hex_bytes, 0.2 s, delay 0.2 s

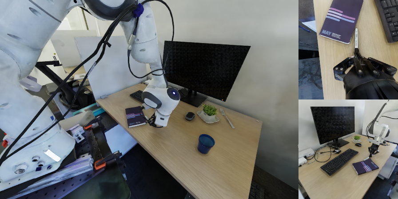R 26 550 538, -23 91 35, 82 -1 57, 12. Camera 567, -1 54 84, 100 2 0

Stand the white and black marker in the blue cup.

6D68AA6087FB62B7D9FFD
